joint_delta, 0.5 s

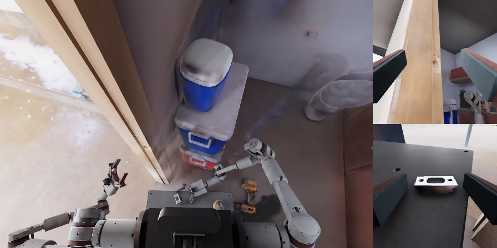R joints -30 92 -51 -68 41 -40 17, 183 74 397, -38 88 -28, 92 39 0, 72. L joints 89 26 -25 -119 -33 -80 8, 262 314 851, 37 -53 76, -82 -57 0, 69. Camera 41 -2 1716, 46 3 -89, 2 -100 -2

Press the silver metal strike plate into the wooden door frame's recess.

R500499500500500498500487 L500500500500500500500501
